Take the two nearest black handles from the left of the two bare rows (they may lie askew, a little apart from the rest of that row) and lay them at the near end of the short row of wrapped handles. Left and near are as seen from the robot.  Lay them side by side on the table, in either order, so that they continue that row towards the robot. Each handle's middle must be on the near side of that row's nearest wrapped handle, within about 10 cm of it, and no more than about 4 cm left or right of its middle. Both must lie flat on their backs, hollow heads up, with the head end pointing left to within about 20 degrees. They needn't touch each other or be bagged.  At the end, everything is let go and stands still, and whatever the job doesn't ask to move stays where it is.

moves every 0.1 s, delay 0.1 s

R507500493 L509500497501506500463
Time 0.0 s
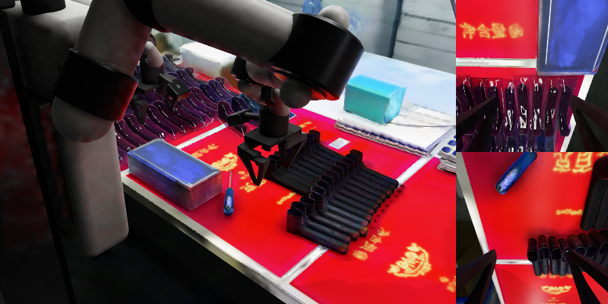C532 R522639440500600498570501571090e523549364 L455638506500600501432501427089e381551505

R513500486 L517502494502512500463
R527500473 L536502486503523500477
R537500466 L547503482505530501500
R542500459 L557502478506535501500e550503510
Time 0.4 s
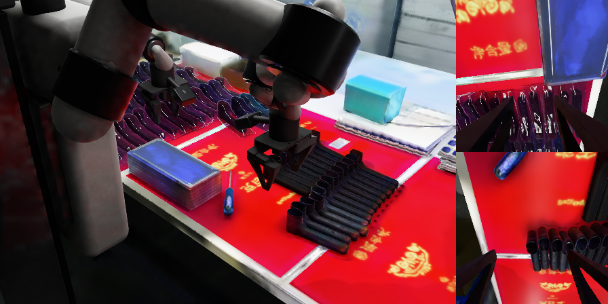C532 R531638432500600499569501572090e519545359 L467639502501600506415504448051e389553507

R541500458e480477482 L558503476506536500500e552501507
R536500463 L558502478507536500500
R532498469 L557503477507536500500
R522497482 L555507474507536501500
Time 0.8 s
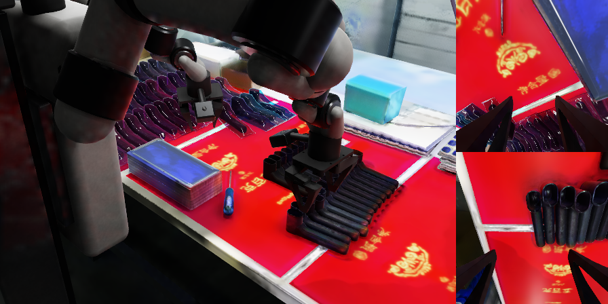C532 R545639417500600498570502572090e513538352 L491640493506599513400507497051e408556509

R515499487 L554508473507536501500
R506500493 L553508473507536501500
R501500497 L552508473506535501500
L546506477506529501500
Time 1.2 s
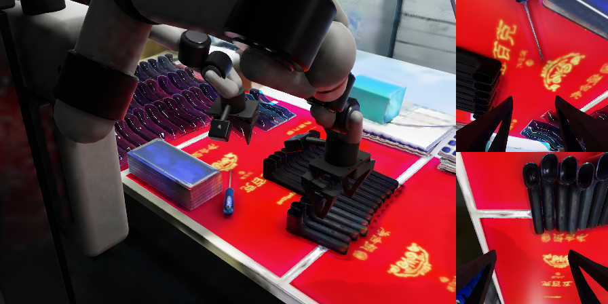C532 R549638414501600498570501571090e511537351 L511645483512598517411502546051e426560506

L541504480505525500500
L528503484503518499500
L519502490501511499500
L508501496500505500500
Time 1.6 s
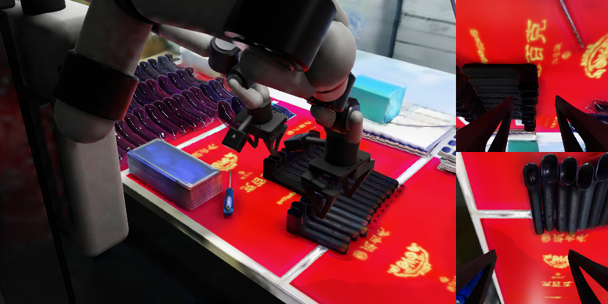C532 R549638414500600498570501571090e511537351 L523646476517597518427500568051e437562502

L504501502
hold
hold
hold
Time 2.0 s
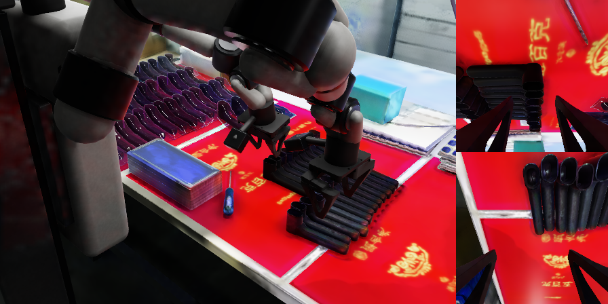C532 R549638414500600498570501571090e511537351 L523646477517597518427500569051e438563501

hold
L502507500
L502513501500499499500
L501519502
L501521502500498500500
L500521502
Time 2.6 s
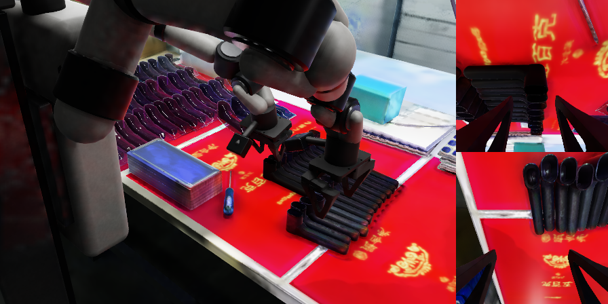C532 R549638414500600498570501571090e511537351 L525651478518597519426501568051e439565501

L500518500
L500512500
L499510500
L498506500
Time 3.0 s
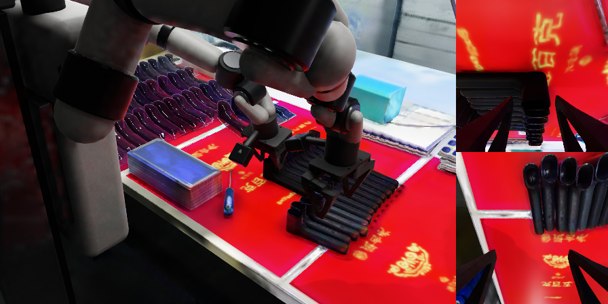C532 R549638414500600498570501571090e511537351 L526656478518597518426501567051e440568500

L498504499
L498502499501500500460
L498502499501500500460
L498502500500500501462
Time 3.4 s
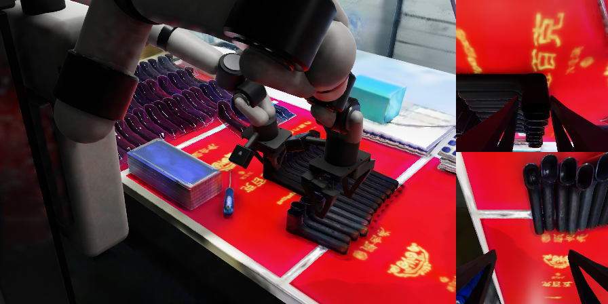C532 R549638414500600498570501571090e511537351 L526656478518597519426501567035e441569500

L498502501500500501469
L499502499500501500469
L499501500500501500469
L498502499
L498501499
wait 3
L499492499
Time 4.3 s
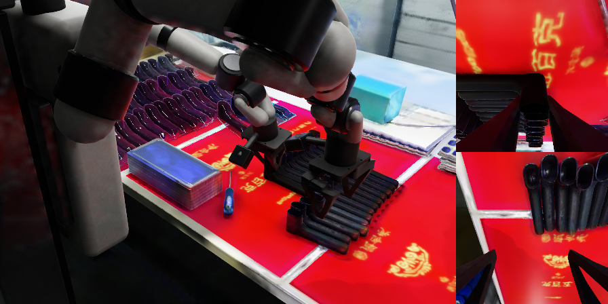C532 R549638414500600498570501571090e511537351 L526656478518596519426501567032e440568500

L498483499
L494467503
L492456511
L484464527502499500490
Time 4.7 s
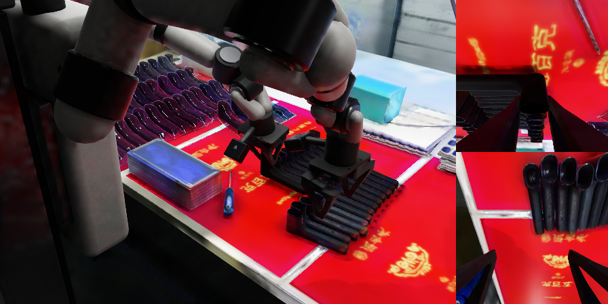C532 R549638414500600498570501571090e511537351 L522648476517597517428501569032e436563502

L476475538502501499490
L466488551502503500490
L463493559501505499490
L465496563502506499490
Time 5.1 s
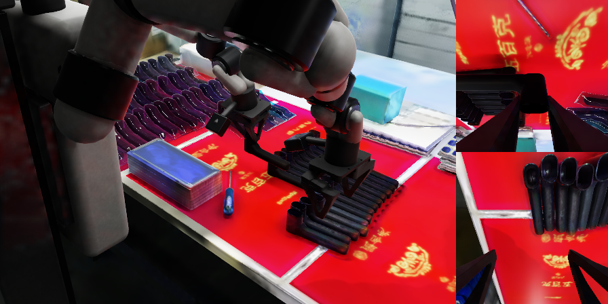C532 R549638414500600498570501571090e511537351 L511643493519597516432501573032e425555506

L467496564501506500490
L474496568501506500490
L480495568501506499490
L485494569502505498490
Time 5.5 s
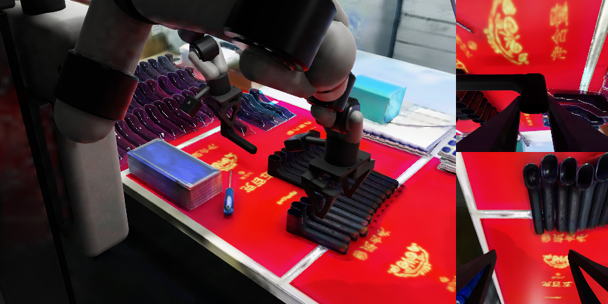C532 R549638414500600498570501571090e511537351 L498643517519597514441500581032e416552508

L484496565501505498490
L487503555
L490507548
L496518530
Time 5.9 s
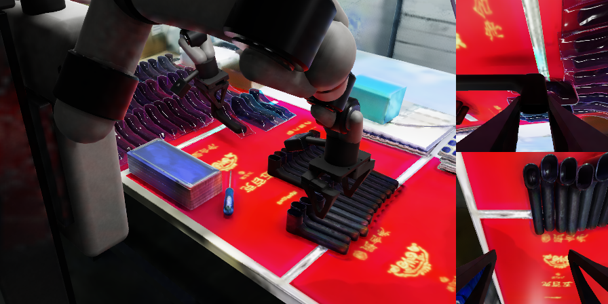C532 R549638414500600498570501571090e511537351 L491645541520597515444499583032e416554509

L504526514
L508524503
L510516500
L509507504
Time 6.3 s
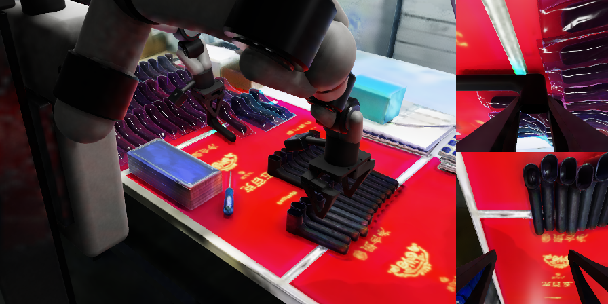C532 R549638414500600498570501571090e511537351 L490656544519597513445500584032e419560509

L508504506
L507501504
L505500502
L504500502
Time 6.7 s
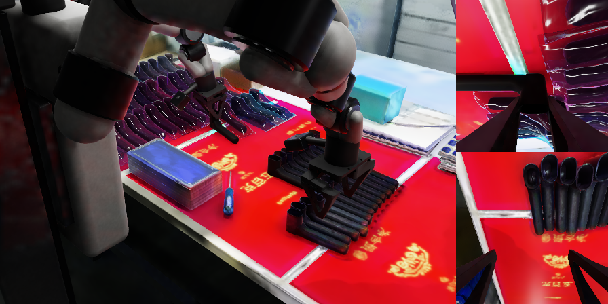C532 R549638414500600498570501571090e511537351 L491657545521597514445500584032e420562509

L504500501
L504500501
L504500501
L503500501
L502500501
L503500501
L503500501501500500521
L502500501501499500521
L502491500500499500520
L501481502
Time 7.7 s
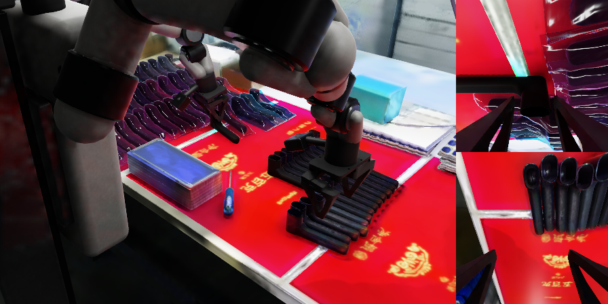C532 R549638414500600498570501571090e511537351 L492657544520597513444500583051e420561509

L503465499
L502456497
L508464484502498500500
L514478471502497500500
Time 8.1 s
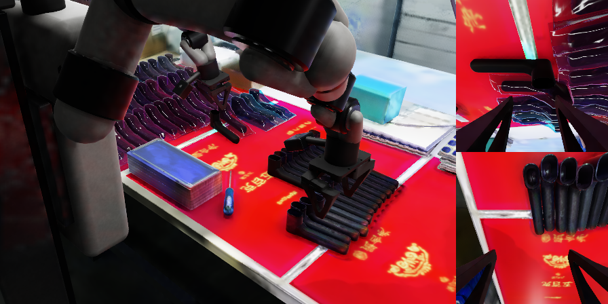C532 R549638414500600498570501571090e511537351 L494643541521597514443500582051e418556509

L521493454501494500500
L528497445501491500500
L531496441501490500500
L532496440500491500500
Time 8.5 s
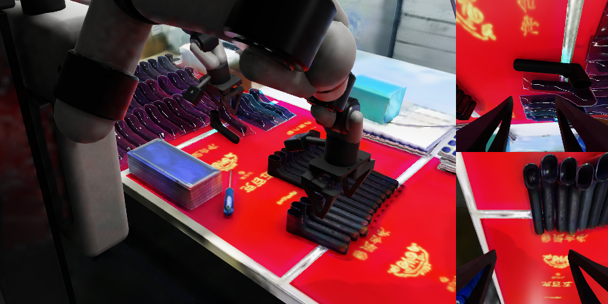C532 R549638414500600498570501571090e511537351 L504643520519597517433500574051e419553508

L532498440500491500500
L531500441501490500500
L532503442500491500500
L533505444499492501500
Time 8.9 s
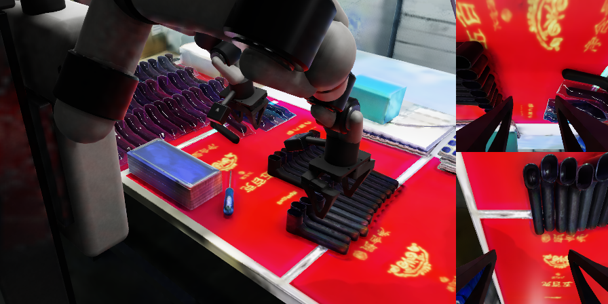C532 R549638414500600498570501571090e511537351 L517643498517596520423500564051e428557506

L530505456500495501500
L527505465
L519503479
L513502489
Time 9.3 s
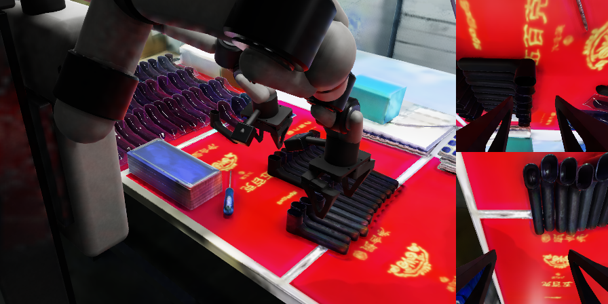C532 R549638414500600498570501571090e511537351 L526645482516597520421500561051e438562502

L506500497
L503499502
L502497502
L502497502
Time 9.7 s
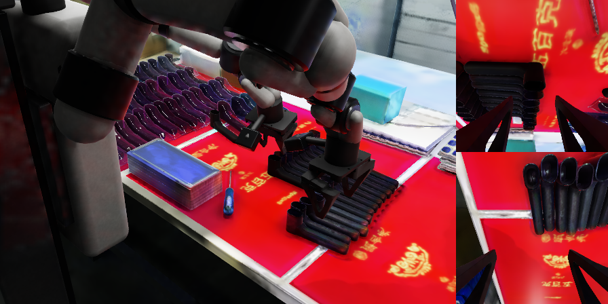C532 R549638414500600498570501571090e511537351 L528646481515597520421500561051e441564500

L502497502
L501497503
L501498502
L500498501
L501498501
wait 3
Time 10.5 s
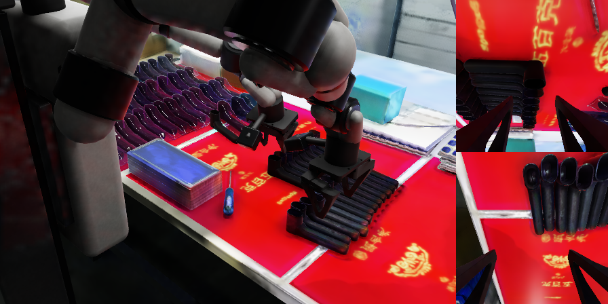C532 R549638414500600498570501571090e511537351 L528646481515597520420500561051e441564500

hold
L500507501500501500500
L500513501500502500500
L500520500499504500500
L500523496498505500500
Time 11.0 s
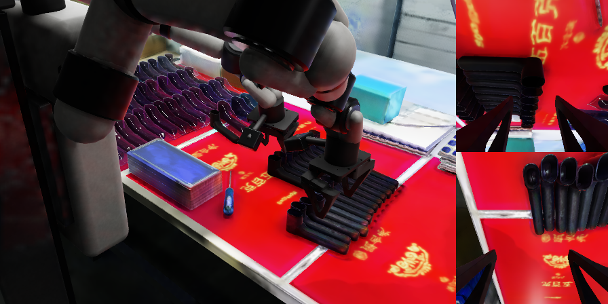C532 R549638414500600498570501571090e511537351 L529648483516596521421500561051e441565500

L498522496499503500500
L498519496
L499514496
L499511496
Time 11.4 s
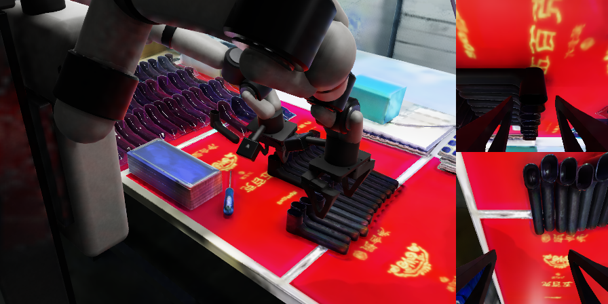C532 R549638414500600498570501571090e511537351 L529655483516596521422499563051e442568499

L499507496
L499505496
L499503497499501500460
L499503497499501500460
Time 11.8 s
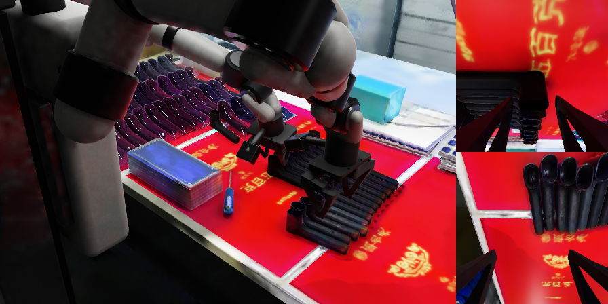C532 R549638414500600498570501571090e511537351 L529656483516596521422499563038e442569499

L499503497499501500462
L499503498499501500470
L499503498499501500470
L498503498499501501470
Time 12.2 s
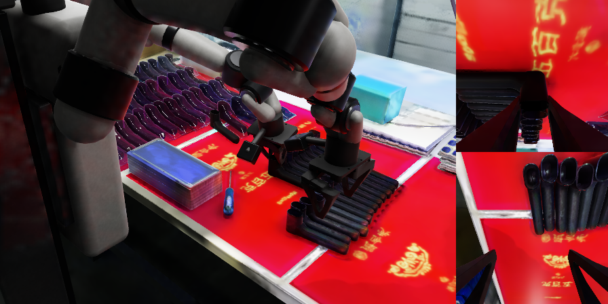C532 R549638414500600498570501571090e511537351 L529656483517596520423500563032e443569499

L498503498
L498503499
L498503499
L498502499
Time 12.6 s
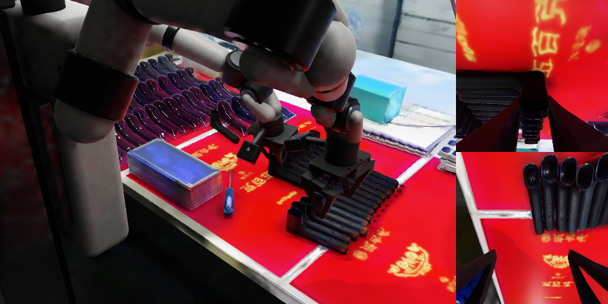C532 R549638414500600498570501571090e511537351 L529656483517596520423500564032e442568499

L498502499
L498502499
L498502499
L498502499
L497492499
L496482499
L492467503
L488458512
L477467530502502500490
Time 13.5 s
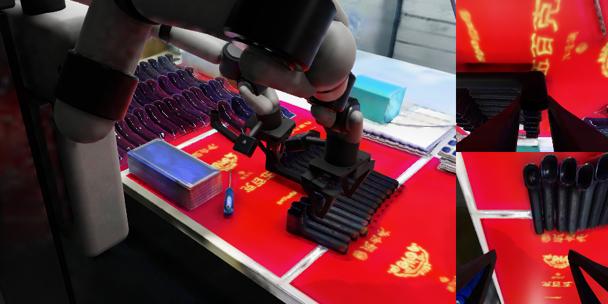C532 R549638414500600498570501571090e511537351 L526647481516597518424501565032e438563501

L467481544502504499490
L457493555501506500490
L452498561501508501490
L455497563501509500490
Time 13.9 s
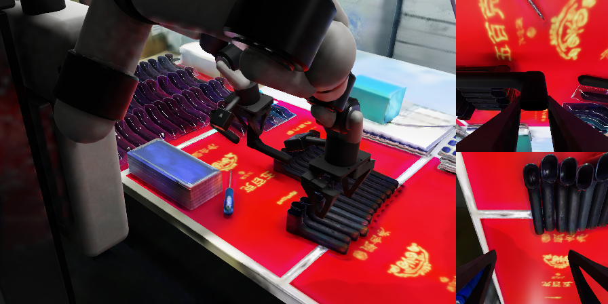C532 R549638414500600498570501571090e511537351 L512642500519597517431501573032e425555506

L458497562501509500490
L460499564501509500490
L461498565501509500490
L468499559500505500490
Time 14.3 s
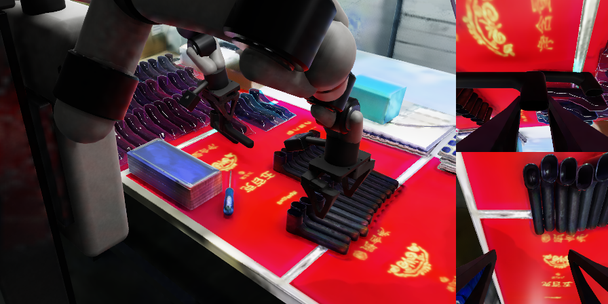C532 R549638414500600498570501571090e511537351 L496643524521597514444500583032e414551508

L471502551
L481517533
L490528520
L499528506
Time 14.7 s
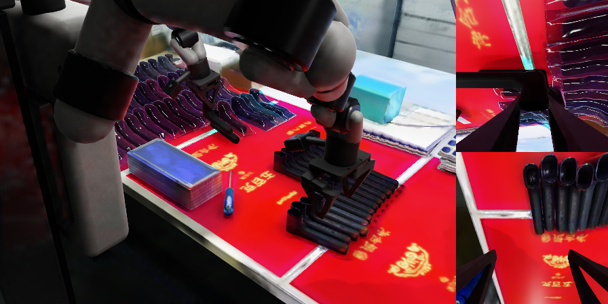C532 R549638414500600498570501571090e511537351 L486649540520597515444499583032e412553509

L505522500
L507512501
L507508502
L504503502
